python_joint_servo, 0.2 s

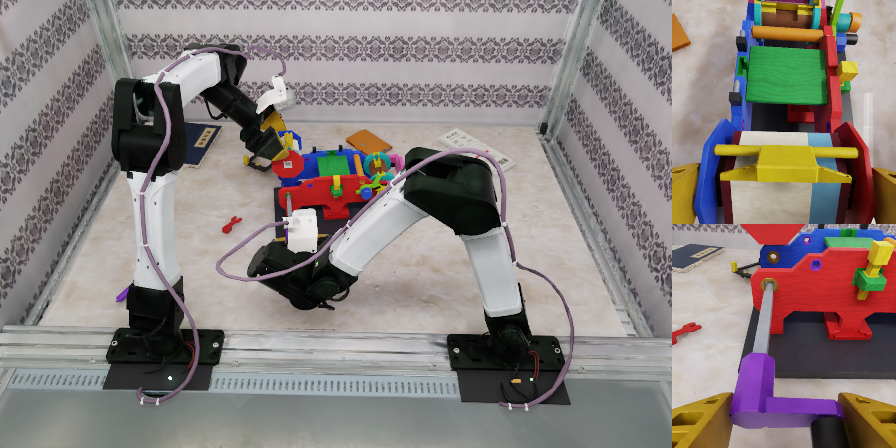R joints 85 112 57 2 69 50, 191 71 86, 95 13 -29, 14 -99 1, 53. L joints -11 112 103 -68 43 66, 387 118 182, 4 -69 -72, -99 -13 7, 82. Camera -534 -14 820, 73 2 -69, 2 -100 0
right.servo_j([1.484, 1.960, 0.998, 0.043, 1.198, 0.874])
right.gripper.move(0.053)
left.servo_j([-0.186, 1.956, 1.789, -1.179, 0.755, 1.156])
left.gripper.move(0.082)

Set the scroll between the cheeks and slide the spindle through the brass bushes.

right.gripper.move(0.012)
left.servo_j([-0.182, 1.979, 1.769, -1.185, 0.757, 1.161])
left.gripper.move(0.042)
